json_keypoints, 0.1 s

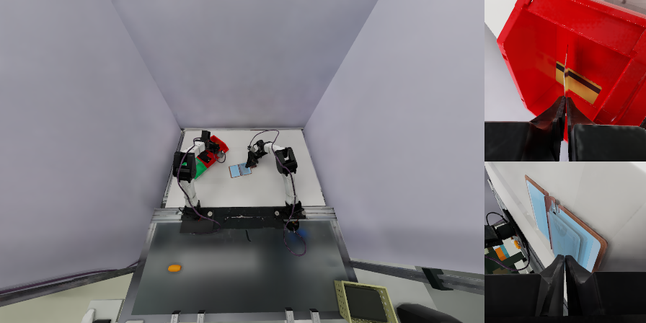R 355 -30 27, -19 79 -58, 14 -56 -81, 0. L 517 232 68, 46 -34 -82, -67 47 -57, 3. Camera -162 13 954, 51 -1 -86, -1 -100 0
{"right": {"points": [377.9, -125.1, 96.4, 353.2, -24.5, 35.0, 356.0, -35.7, 18.7]}, "left": {"points": [461.4, 272.5, 166.4, 509.1, 237.3, 61.4, 524.3, 226.5, 74.4]}}

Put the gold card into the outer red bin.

{"right": {"points": [375.3, -129.6, 76.0, 350.2, -34.4, 6.7, 353.1, -46.9, -8.6]}, "left": {"points": [459.2, 272.1, 160.4, 502.5, 240.3, 51.6, 526.8, 223.5, 72.1]}}
